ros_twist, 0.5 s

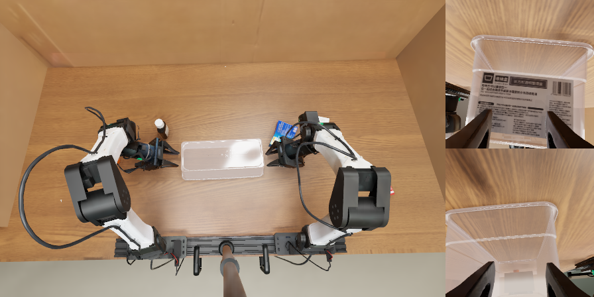R 289 -150 78, -4 63 -77, -100 2 7, 42. L 295 192 84, -7 -76 -65, 100 -1 -9, 42. Camera 52 27 912, 32 -1 -95, -3 -100 0

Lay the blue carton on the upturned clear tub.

right_twist: {linear: {x: 0.003, y: 0.000, z: 0.007}, angular: {x: 0.00, y: -0.02, z: 0.00}}
right_gripper: {position: 0.042}
left_twist: {linear: {x: 0.002, y: 0.001, z: 0.004}, angular: {x: 0.01, y: -0.01, z: 0.00}}
left_gripper: {position: 0.042}
